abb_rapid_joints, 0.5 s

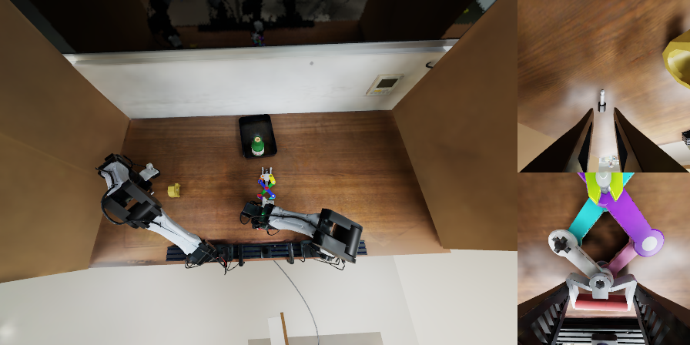R joints 64 99 50 -41 1 70, 122 1 20, 2 0 -100, -8 -100 0, 76. L joints 45 130 106 -66 -7 76, 293 568 55, -11 7 -99, -52 -85 0, 28. Camera 28 26 910, 37 0 -93, -4 -100 -1
T_ROB_R: MoveAbsJ [64.3,98.8,50.3,-40.9,1.5,70.0], vmax, fine, tool0;
T_ROB_R: g_MoveTo 76.5;
T_ROB_L: MoveAbsJ [44.6,130.2,105.5,-66.4,-6.9,76.4], vmax, fine, tool0;
T_ROB_L: g_MoveTo 27.5;

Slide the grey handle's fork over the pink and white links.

T_ROB_R: MoveAbsJ [64.1,97.1,48.2,-40.3,2.0,61.8], vmax, fine, tool0;
T_ROB_R: g_MoveTo 35.4;
T_ROB_L: g_MoveTo 27.1;
